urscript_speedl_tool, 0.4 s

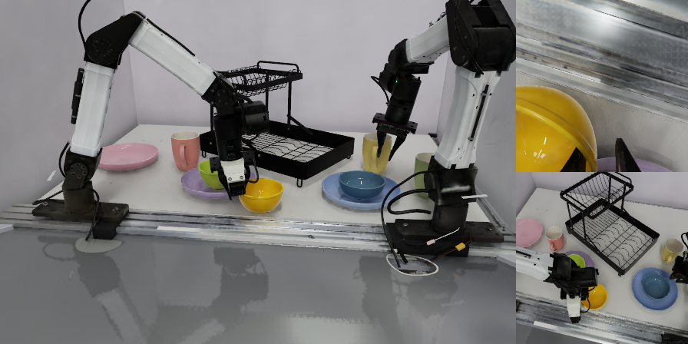R 318 386 1049, -17 98 3, -92 -17 36, 25. L -52 454 964, 11 99 1, -99 11 -13, 27. Camera 498, 0 38 92, 100 0 0

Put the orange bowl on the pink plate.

speedl(in_tool([-0.118, 0.046, -0.034, 0.14, -0.15, -0.04]), a=5) # right
rq_move(1) # right
speedl(in_tool([0.003, -0.001, 0.002, 0.00, 0.01, 0.02]), a=5) # left
rq_move(255) # left
